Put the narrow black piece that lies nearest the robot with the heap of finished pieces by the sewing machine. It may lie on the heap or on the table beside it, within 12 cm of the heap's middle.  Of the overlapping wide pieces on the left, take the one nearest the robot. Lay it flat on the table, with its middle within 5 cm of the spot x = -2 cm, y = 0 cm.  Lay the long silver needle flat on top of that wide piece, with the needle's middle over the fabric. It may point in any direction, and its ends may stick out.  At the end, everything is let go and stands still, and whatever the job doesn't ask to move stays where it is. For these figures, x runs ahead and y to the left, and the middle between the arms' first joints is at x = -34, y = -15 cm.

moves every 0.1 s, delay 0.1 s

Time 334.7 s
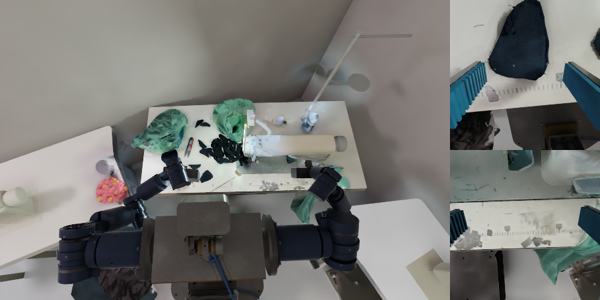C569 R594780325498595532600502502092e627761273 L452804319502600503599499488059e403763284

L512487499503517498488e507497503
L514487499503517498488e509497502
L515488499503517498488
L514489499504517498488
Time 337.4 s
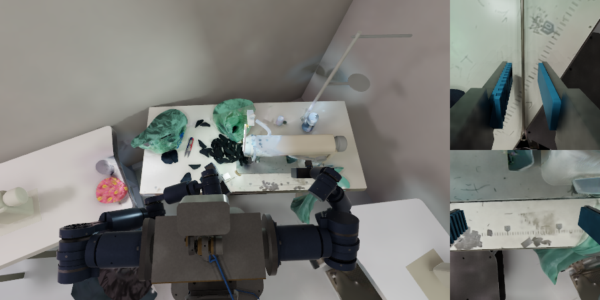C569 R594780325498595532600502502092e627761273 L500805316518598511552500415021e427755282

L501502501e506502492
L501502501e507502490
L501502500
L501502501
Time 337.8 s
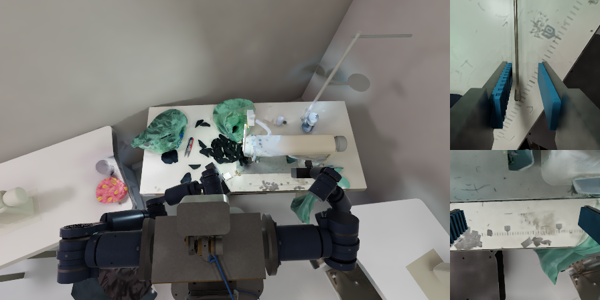C569 R594780325498595532600502502092e627761273 L500806317518598512552501415021e429756280

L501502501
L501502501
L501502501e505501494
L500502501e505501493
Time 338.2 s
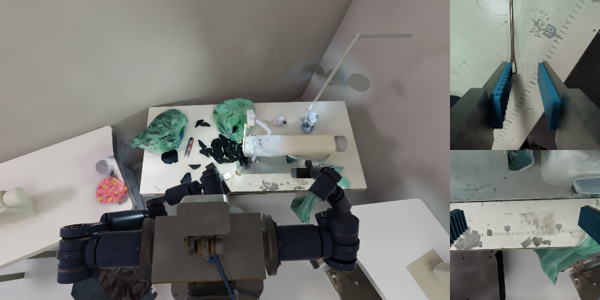C569 R594780325498595532600502502092e627761273 L500807317518598512552501415021e429756279

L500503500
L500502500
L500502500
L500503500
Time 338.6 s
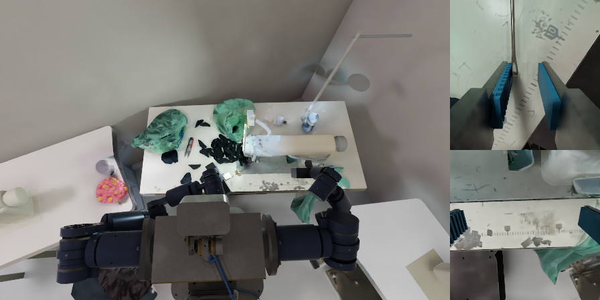C569 R594780325498595532600502502092e627761273 L500807317518598512552501415021e430756278

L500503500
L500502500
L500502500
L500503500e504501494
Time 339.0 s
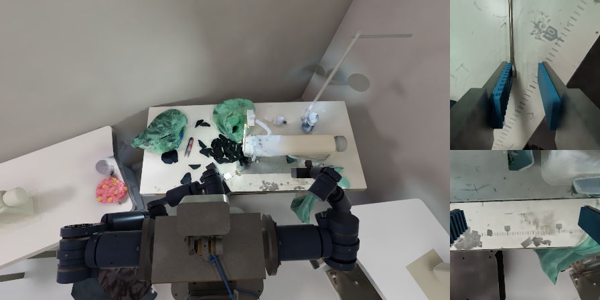C569 R594780325498595532600502502092e627761273 L501808317518598512552500415021e430757277

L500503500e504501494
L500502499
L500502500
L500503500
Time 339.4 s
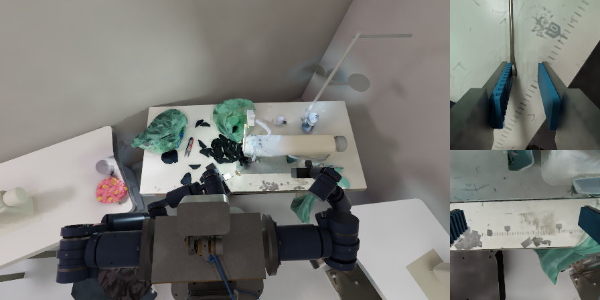C569 R594780325498595532600502502092e627761273 L500809317518598512552501415021e430757276

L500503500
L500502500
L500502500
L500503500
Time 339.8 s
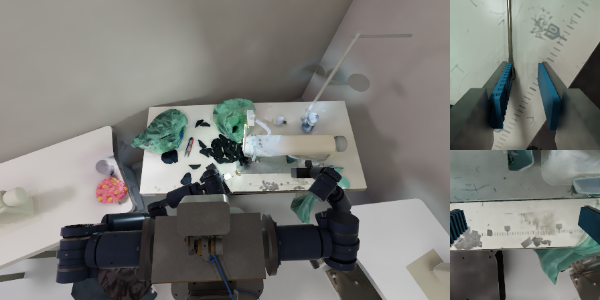C569 R594780325498595532600502502092e627761273 L501810317518598512552500415021e430757276

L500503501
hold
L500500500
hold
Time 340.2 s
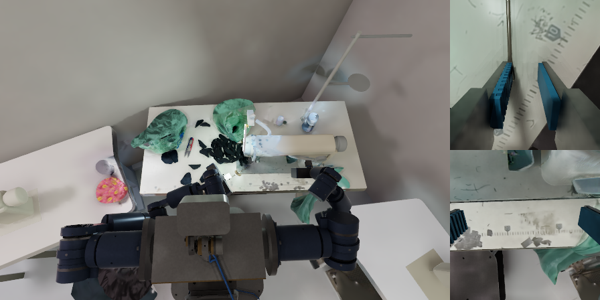C569 R594780325498595532600502502092e627761273 L501810317519598512552500415021e430757276

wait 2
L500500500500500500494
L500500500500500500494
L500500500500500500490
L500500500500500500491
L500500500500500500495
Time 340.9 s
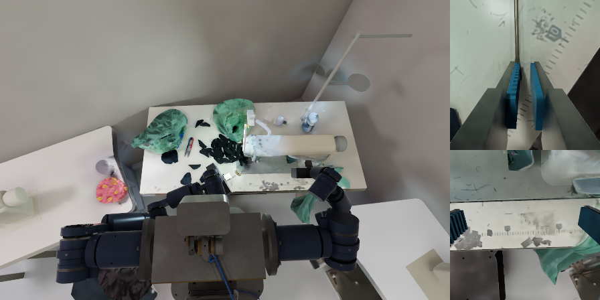C569 R594780325498595532600502502092e627761273 L501810317519598512552501415008e430757276

L500500500500500500495
hold
hold
hold
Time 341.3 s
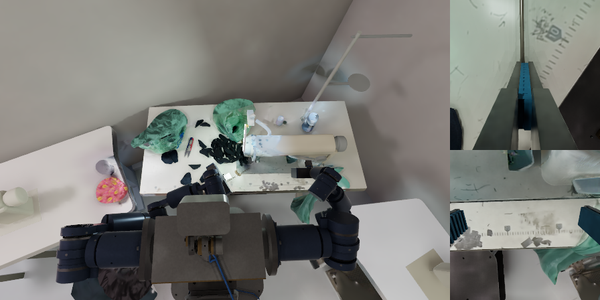C569 R594780325498595532600502502092e627761273 L501810317519598512552501415000e430757276

L500497500500500500504
L500494500
L499488500
L498483500
L493478501
L486475502
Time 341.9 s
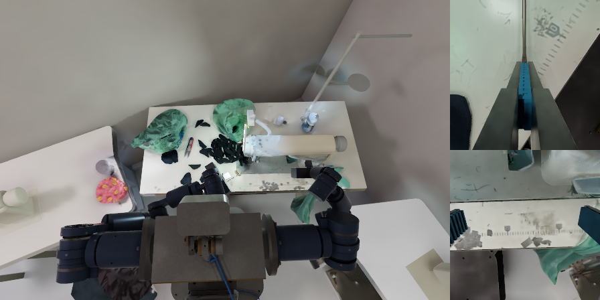C569 R594780325498595532600502502092e627761273 L499805317518598512552501415000e431757276

L491486502
L499497501
hold
hold
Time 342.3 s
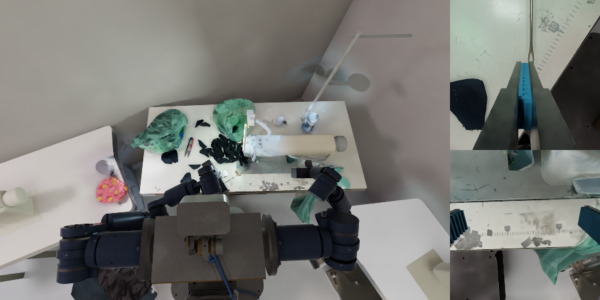C569 R594780325498595532600502502092e627761273 L497800318518598512552501415000e431756277

hold
L505502502501500498500
L511504504502500496500
L512504505502500495500
L512504505503500495500
L511504505503500496500
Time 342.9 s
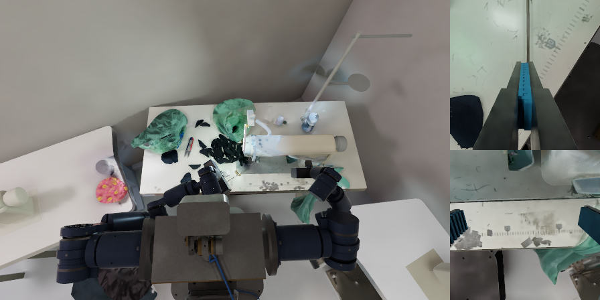C569 R594780325498595532600502502092e627761273 L501801319524596515552500415000e430757277

L507503504
L506503503501500498500
L508503503
L507504503501500498500
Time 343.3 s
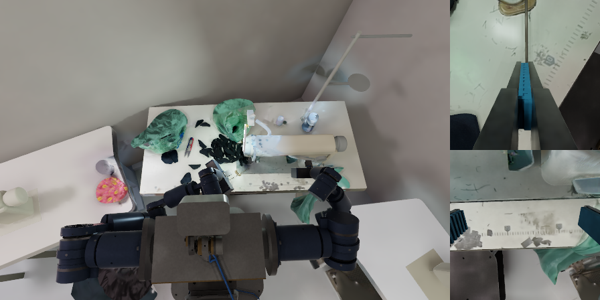C569 R594780325498595532600502502092e627761273 L505803321528595517552500414000e429758276

L505504504
L505503503501499498500
L506502503
L505502502501500499500
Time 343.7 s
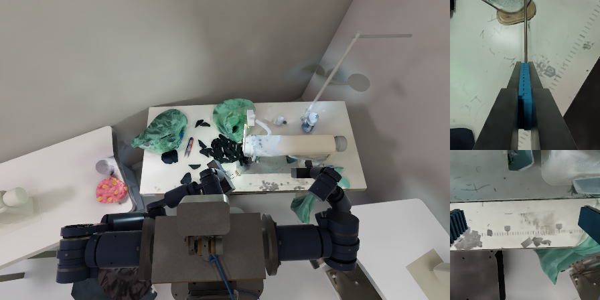C569 R594780325498595532600502502092e627761273 L507804322530594518552500415000e429758276

L504502502
L504502502501500499500
L503501502
L502502501
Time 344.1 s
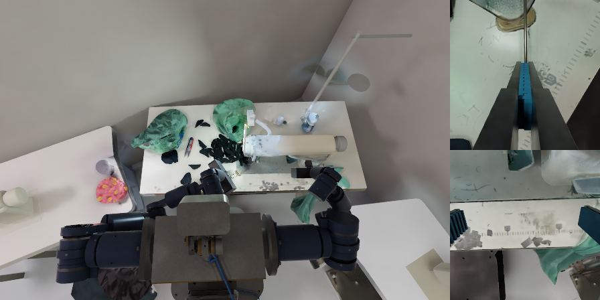C569 R594780325498595532600502502092e627761273 L509805323531593520552501414000e429758276

L502502501
L502502502
L502501501
L502501501e502501495
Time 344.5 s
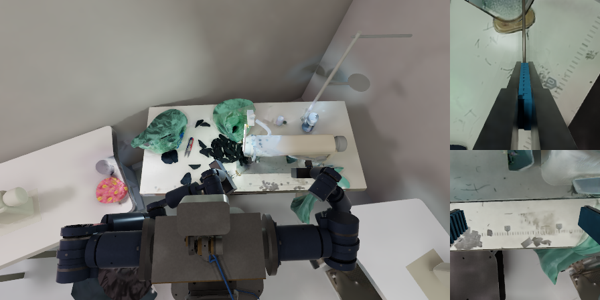C569 R594780325498595532600502502092e627761273 L510806323531593520552501414000e430758276

L502502501e502501495
L502502500
L501501501
L501501501
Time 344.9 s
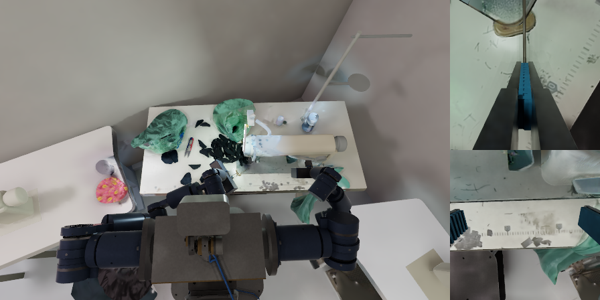C569 R594780325498595532600502502092e627761273 L511807324531593520552501415000e431758275

L502501501
L502502501
L502501501
L501501501
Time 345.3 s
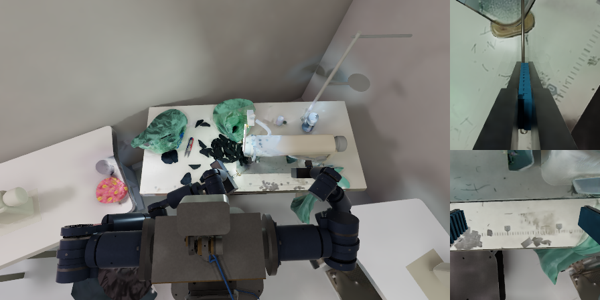C569 R594780325498595532600502502092e627761273 L511808324531593520552500415000e431757275

L501502501
hold
hold
hold
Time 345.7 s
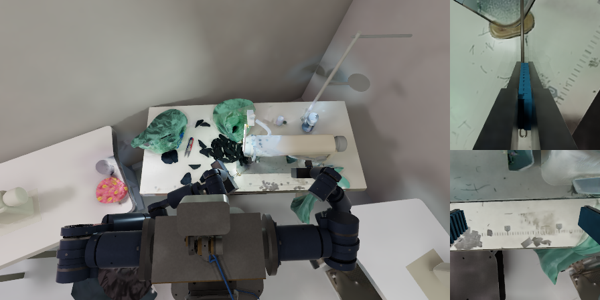C569 R594780325498595532600502502092e627761273 L512808324531593520552500415000e431757275

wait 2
L500500501500500499514
L500501501500500499507
L499502500500500500494
L500501500500500500495
hold
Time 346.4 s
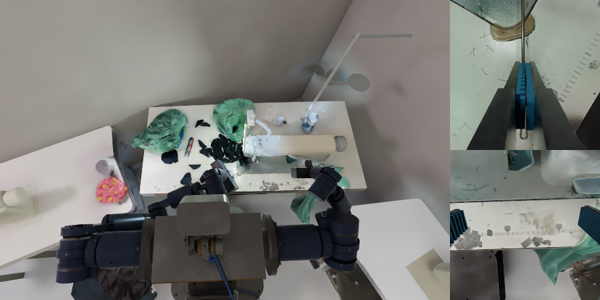C569 R594780325498595532600502502092e627761273 L512808325532593520552500415001e431757275

hold
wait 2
L500500500500500500506
L500500500500500500506
L500500500500500500505
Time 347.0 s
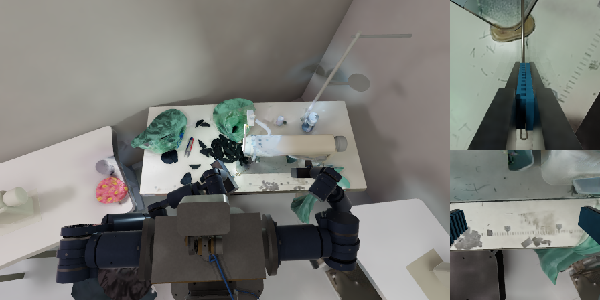C569 R594780325498595532600502502092e627761273 L512808325532593520552500415002e431757275

hold
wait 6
L503500502501500498500
L505499503502500496500
L504500503502500497500
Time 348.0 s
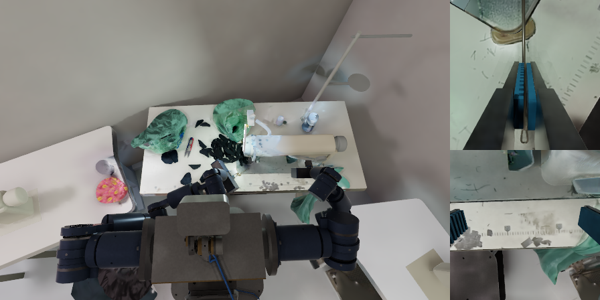C569 R594780325498595532600502502092e627761273 L513808325534592521552500415003e430758275

L504500503502500497500
L504500503502500497500
L503500502501500498500
L502500501501499498500
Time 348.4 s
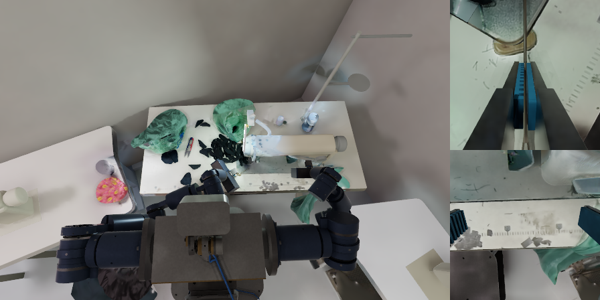C569 R594780325498595532600502502092e627761273 L514808327538590523552500415003e429759274

L502500502
L502501501
L503500501e506498497
L502500502e506498497
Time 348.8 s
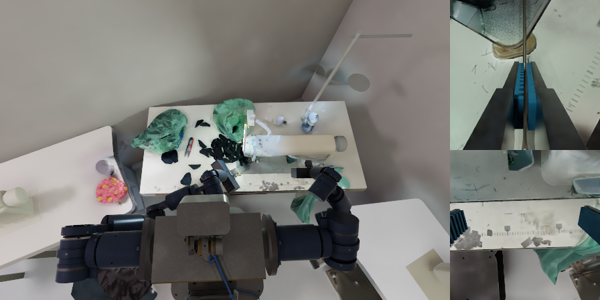C569 R594780325498595532600502502092e627761273 L515808327539589525553500415003e429760273

L502500501
L502500501
L502500501
L502500502
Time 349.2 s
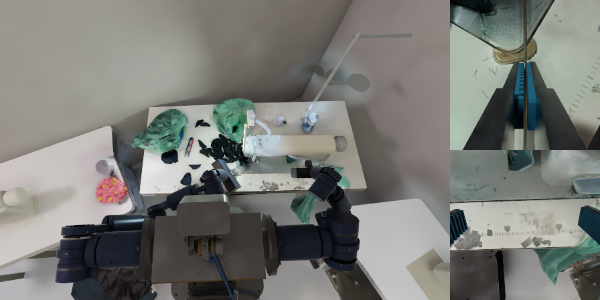C569 R594780325498595532600502502092e627761273 L516808328539589524553500415003e430759273

L502500502
L502500501
L502500501
L502500501
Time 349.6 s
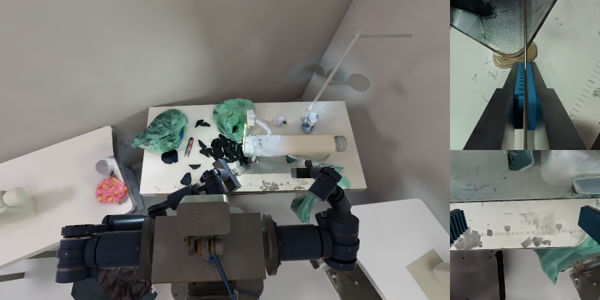C569 R594780325498595532600502502092e627761273 L517809328539589525553500415003e431759273

L502500501
L502500501
hold
hold
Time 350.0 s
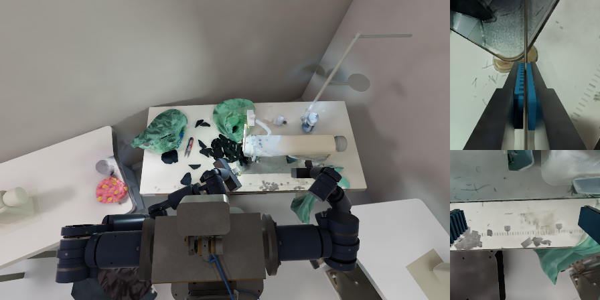C569 R594780325498595532600502502092e627761273 L517809329539589525553501415003e431758273

hold
hold
L500500500500500500507
L500501500500500500507
L500502500
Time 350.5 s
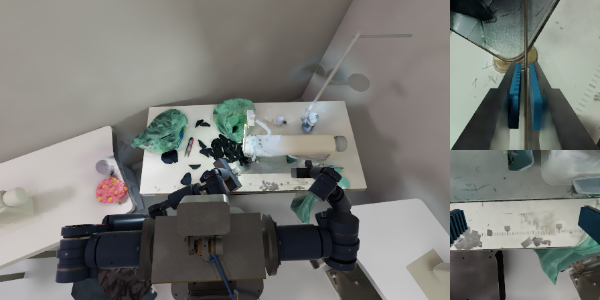C569 R594780325498595532600502502092e627761273 L517809329539589525553501415008e431758273

L500502500
L500502500
L500503500
L500503500
